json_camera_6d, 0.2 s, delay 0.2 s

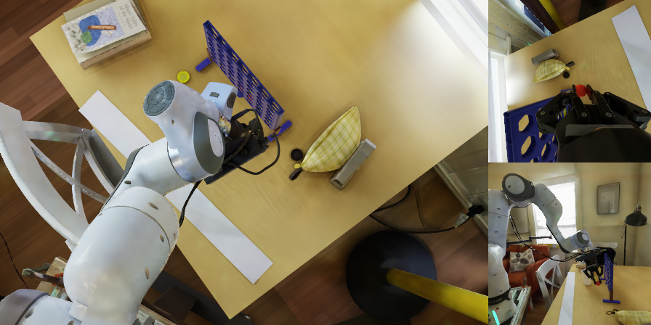R 20 -32 1138, 49 23 84, -80 50 33, 31. Camera 1266, 0 -12 -99
{"arm": {"position": [0.020, -0.032, 1.138], "rotation": [0.344, 0.837, -0.425, -0.803, 0.497, 0.329], "gripper": 0.031}}

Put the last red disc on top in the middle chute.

{"arm": {"position": [-0.005, -0.061, 1.090], "rotation": [0.085, 0.986, -0.142, -0.907, 0.135, 0.399], "gripper": 0.017}}
